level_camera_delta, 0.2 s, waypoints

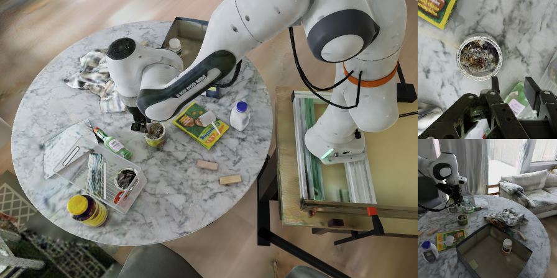R -207 823 462, -2 100 -2, -16 -2 -99, 35. Camera 992, 0 89 45, 100 0 0

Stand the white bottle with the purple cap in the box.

R563476518502512497507
